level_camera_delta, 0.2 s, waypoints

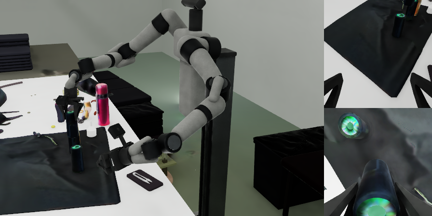R -403 606 1538, -4 98 -17, -98 -1 18, 47. L -180 605 1144, -68 43 59, 65 0 76, 89. Base. Camera 824, 0 34 94, 100 0 0

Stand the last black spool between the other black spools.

R508551492501500499482 L500500500500500500501 B500500500
